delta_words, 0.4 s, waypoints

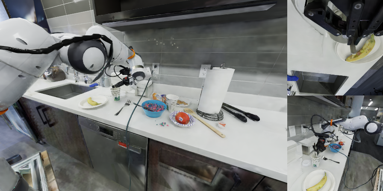R -254 263 794, -91 40 14, -17 -2 -99, 9. Camera 402, 0 40 92, 100 -1 0

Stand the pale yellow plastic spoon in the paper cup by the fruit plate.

R right 1 down 7 away 8 tipaway 1 tipright 1 close 9
